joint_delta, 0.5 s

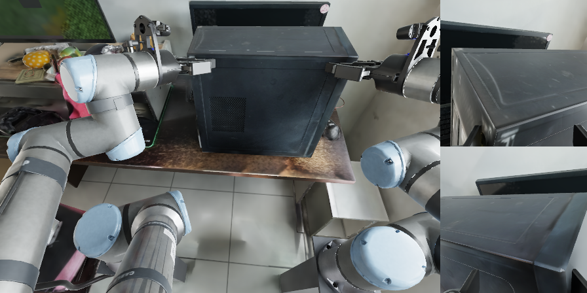R joints -68 -55 -143 -5 104 9, 403 -236 400, 75 55 -37, 50 -83 -24, 88. L joints -68 -49 -143 -26 38 15, 404 113 402, 75 -55 -37, -49 -84 24, 88. Camera -111 -1 748, 57 9 -82, 10 -99 -4

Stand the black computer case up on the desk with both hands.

R537560472475474514500 L536578476417464540500
